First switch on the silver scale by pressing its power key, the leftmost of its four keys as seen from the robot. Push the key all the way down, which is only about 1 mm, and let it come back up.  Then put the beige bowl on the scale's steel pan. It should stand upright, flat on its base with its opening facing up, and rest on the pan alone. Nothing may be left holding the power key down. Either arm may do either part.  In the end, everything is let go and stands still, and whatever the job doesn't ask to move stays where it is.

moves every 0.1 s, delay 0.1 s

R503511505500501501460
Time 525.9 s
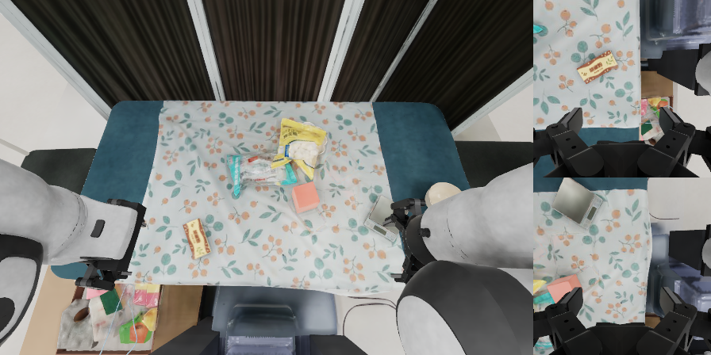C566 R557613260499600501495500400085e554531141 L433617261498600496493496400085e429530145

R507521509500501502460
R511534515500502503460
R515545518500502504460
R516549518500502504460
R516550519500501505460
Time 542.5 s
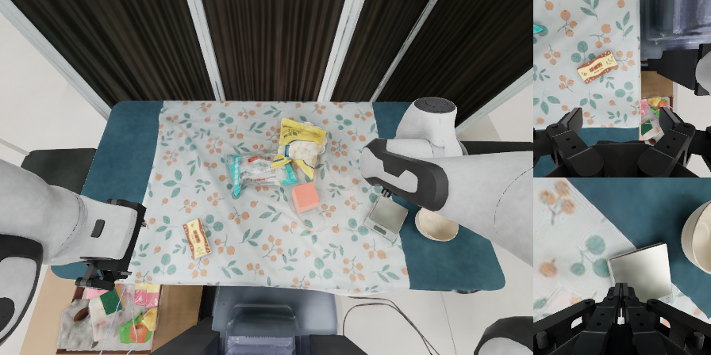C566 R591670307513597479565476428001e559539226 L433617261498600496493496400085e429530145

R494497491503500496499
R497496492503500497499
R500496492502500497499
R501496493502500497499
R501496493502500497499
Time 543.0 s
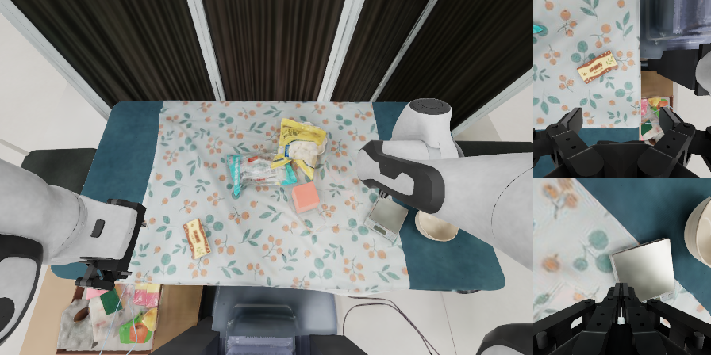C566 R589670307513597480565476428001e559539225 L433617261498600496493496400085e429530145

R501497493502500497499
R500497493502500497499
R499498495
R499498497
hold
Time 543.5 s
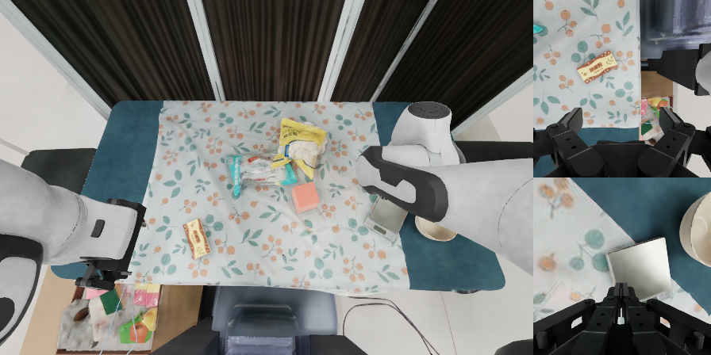C566 R589669305516597481564476427001e559538224 L433617261498600496493496400085e429530145

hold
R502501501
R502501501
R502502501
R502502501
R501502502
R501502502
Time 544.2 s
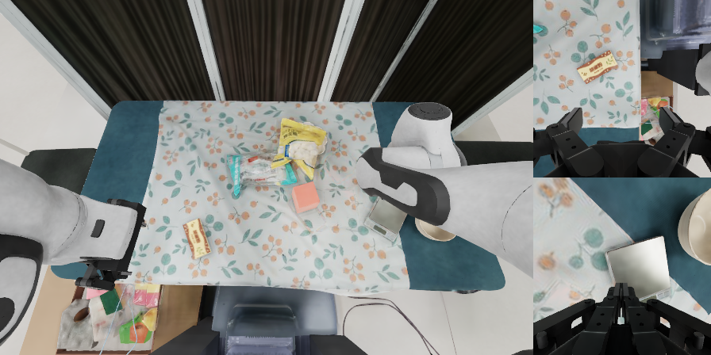C566 R589669305516597482564476427001e559537223 L433617261498600496493496400085e429530145

R500502502
R500502502
R510502501500503500536
R521502500500506500536
R535502499500510500534
R544501499500513500525
R541501500500513501516
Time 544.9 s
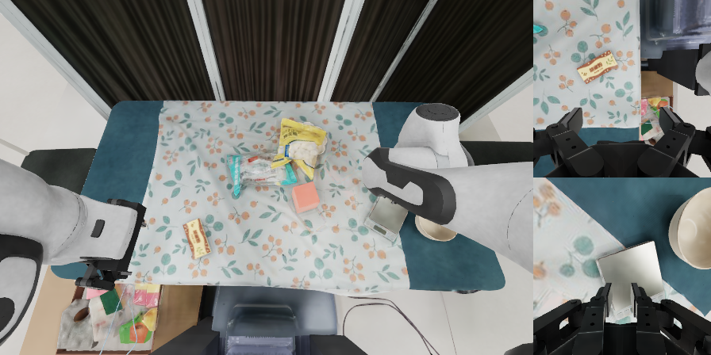C566 R597669303517597481559475423031e560538224 L433617261498600496493496400085e429530145

R542502501500514502507
R539502501500514503500
R536502501499514503500
R525502502499511503500
R519502502498510503500
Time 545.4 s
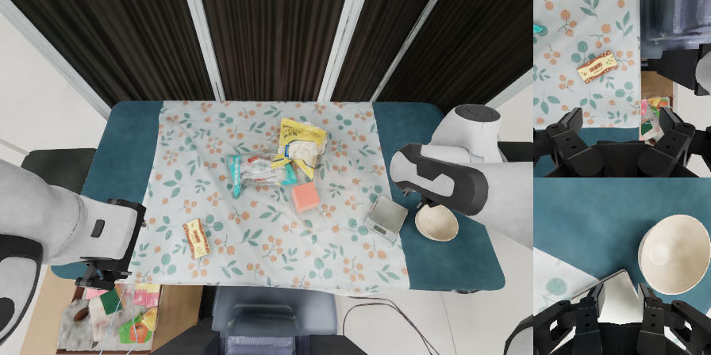C566 R612669302515597480548475416038e564539225 L433617261498600496493496400085e429530145

R514501502498509504500
R513501501498509504500
R513500501498508504500
R511500500498507504500
R509500501499507504500
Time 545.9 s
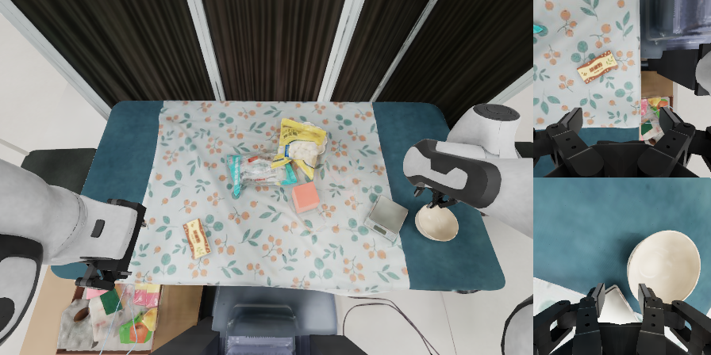C566 R620669302514597479541475412038e567541227 L433617261498600496493496400085e429530145

R506500501499506504500
R506500501499506504500
R505501501498506504500
R504501501498505504500
R501501501498504504500
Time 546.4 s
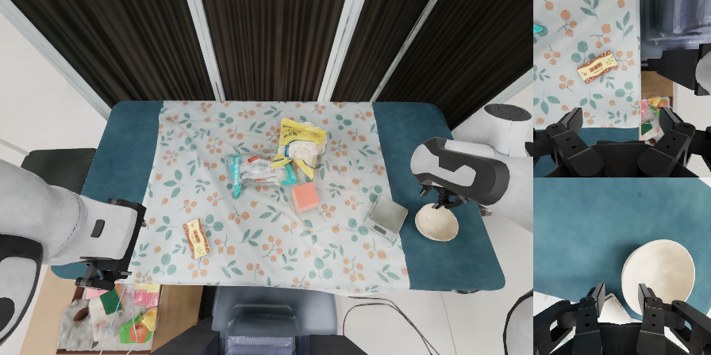C566 R624669302513597479537476410038e568542228 L433617261498600496493496400085e429530145

R499500501498504504500
R497500501498503504500
R496500501499503504500
R496500501499503504500
R496500501499503504500
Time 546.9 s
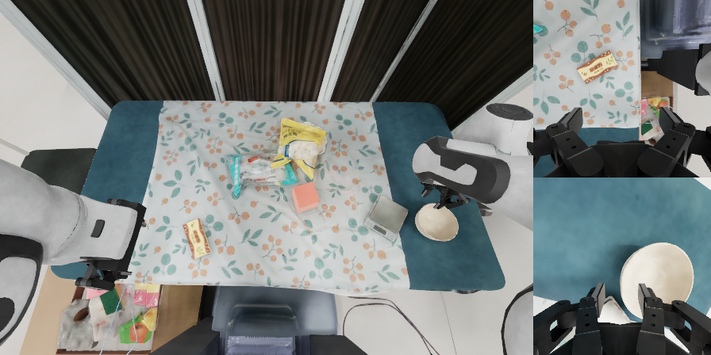C566 R624670302512597478536475410038e569543228 L433617261498600496493496400085e429530145

R497500501499502503500
R498500502
R499500502
R499501501
hold
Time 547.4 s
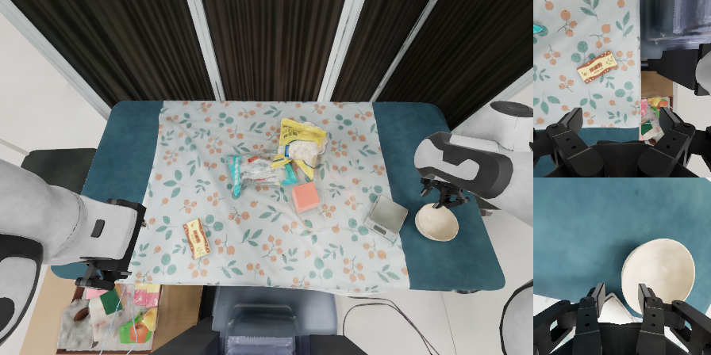C566 R624669302510597477534475409038e569543229 L433617261498600496493496400085e429530145

hold
hold
hold
hold
R501509498
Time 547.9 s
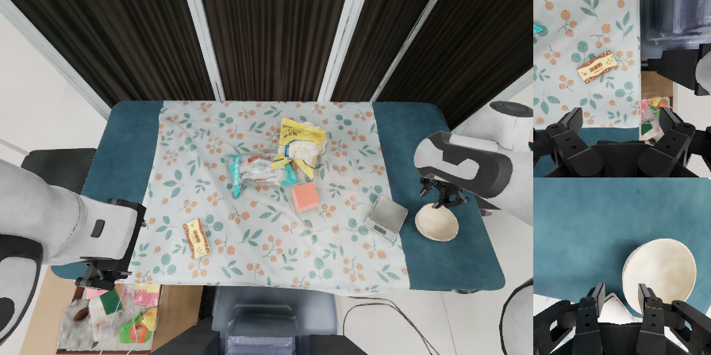C566 R624670302509597477535475410038e569544229 L433617261498600496493496400085e429530145

R503518496
R504527494
R506533494
R506533495
R504529496
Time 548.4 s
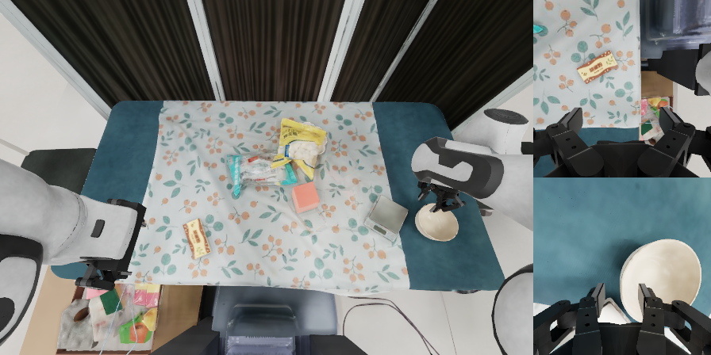C566 R625677300508597475535474410038e571546232 L433617261498600496493496400085e429530145

R502519498502500499462
R501510500503500499462
R500504502503500499464
R500501502503500499474
R500501502503500499484
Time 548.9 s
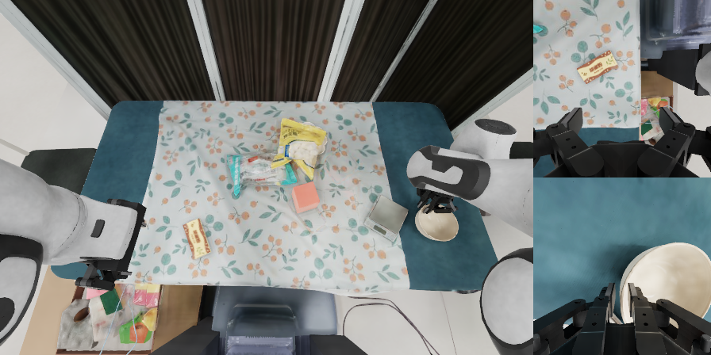C566 R625682299508596475535473410007e572548234 L433617261498600496493496400085e429530145

R500501502503500499493
R500501501503500500494
R499501500502500500494
R499501499
R499502499
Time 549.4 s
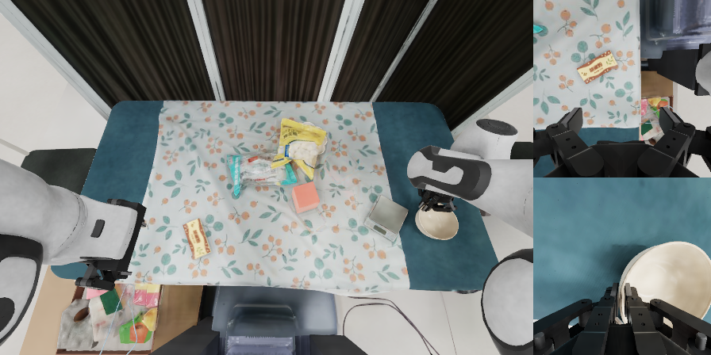C566 R626681300509597476535475410006e572548234 L433617261498600496493496400085e429530145

R499502499
R499502499
R499492499
R499482499
R492467501
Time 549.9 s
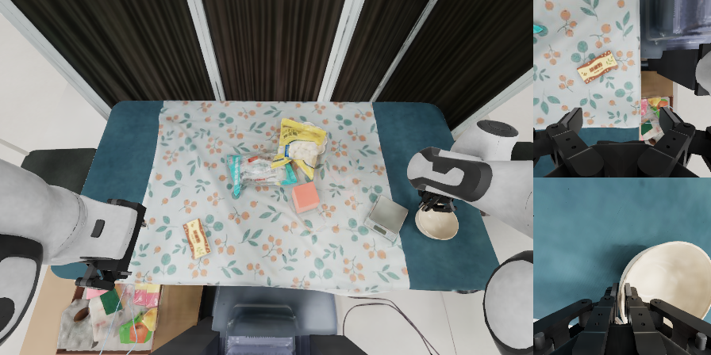C566 R626681300509597477535476409006e571547232 L433617261498600496493496400085e429530145

R485452502
R471454504
R458461504
R456473502497501499494
R453484501496501499494
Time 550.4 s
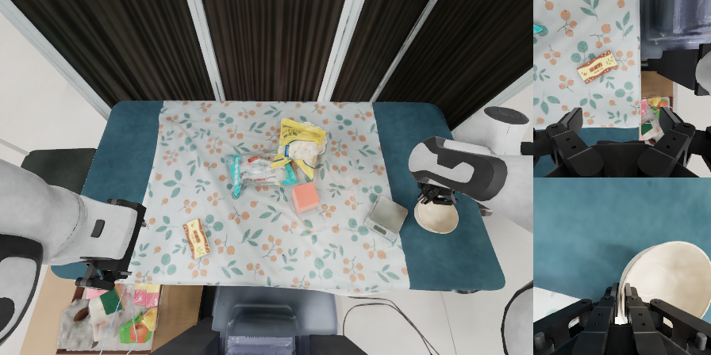C566 R619672304508598481537479409006e569543229 L433617261498600496493496400085e429530145

R455490500495502498494
R460492500495502498494
R473490498495503498494
R479489497496503498494
R483488497496503498494
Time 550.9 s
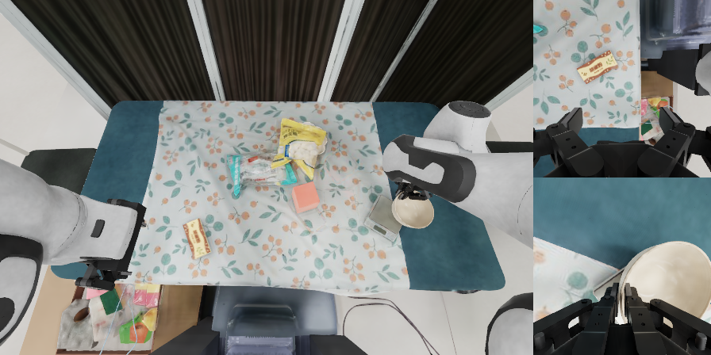C566 R602672307508598481538480410006e564541228 L433617261498600496493496400085e429530145

R484488496496503498494
R484488497496503498494
R485488496496503498494
R487488496496503498494
R489488495496503498494
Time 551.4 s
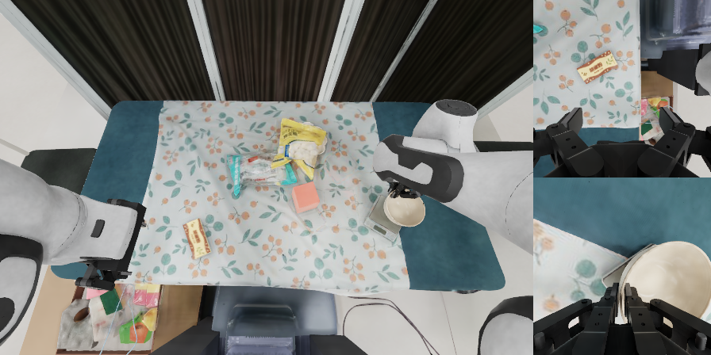C566 R597672308507598481538480410006e562541228 L433617261498600496493496400085e429530145

R490488495496503498494
R490488495496503498494
R491488495496503498494
R494488495496503498494
R496487494496503498494
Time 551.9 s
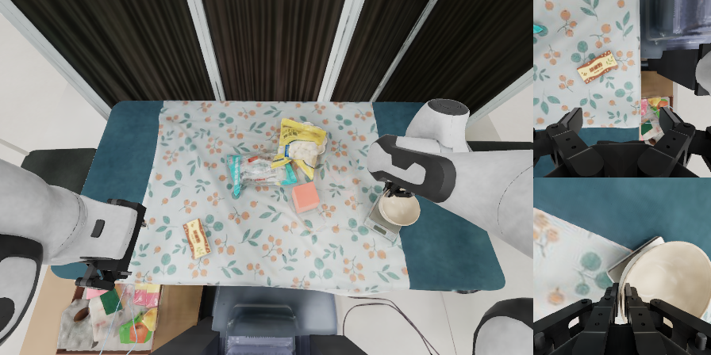C566 R594673309507598481538480410006e561541228 L433617261498600496493496400085e429530145

R498487493496503498494
R499487493496503498494
R499487493496503498494
R499488493495503498494
R500489494496502498494
R501491497497501498494
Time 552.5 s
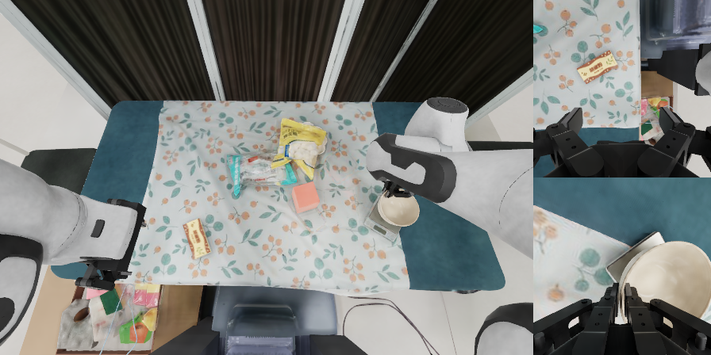C566 R592671308507598479536478409006e561541227 L433617261498600496493496400085e429530145

R504495499498500497494
R505499500
R504502501
R502503501
R501503502
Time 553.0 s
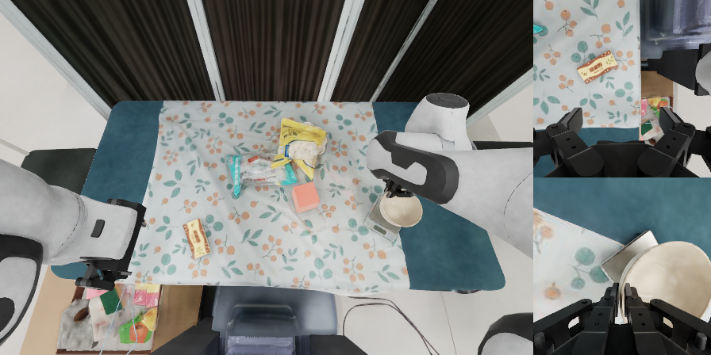C566 R593669307509597477535476409006e560540227 L433617261498600496493496400085e429530145

R501503502
R501503502
R501503502
R501503502
R500502502
hold
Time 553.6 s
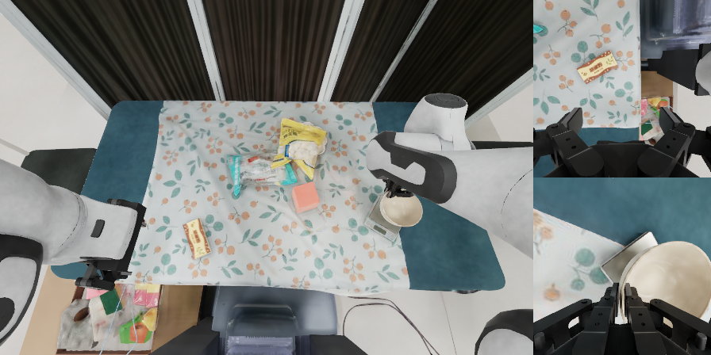C566 R593669307509597477535475410006e560540227 L433617261498600496493496400085e429530145

hold
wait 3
R500506502
R501512504
R501516505
R501518506
